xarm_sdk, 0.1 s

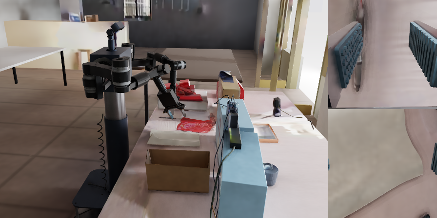R 431 -94 161, 42 25 -87, 89 -32 34, 81. L 366 244 68, -1 -3 -100, 4 -100 3, 41. Camera 522 -1835 852, -10 93 -34, 99 11 0
right.set_servo_cartesian([431.2, -93.8, 161.3, 158.9, -20.8, 77.9])
right.set_gripper_position(821)
left.set_servo_cartesian([365.6, 243.8, 68.3, 178.3, 0.4, 2.3])
left.set_gripper_position(416)

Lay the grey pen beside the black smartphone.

right.set_servo_cartesian([432.5, -95.6, 160.5, 159.2, -20.7, 77.3])
right.set_gripper_position(848)
left.set_servo_cartesian([362.9, 251.0, 62.3, 178.7, 0.7, 0.4])
left.set_gripper_position(421)
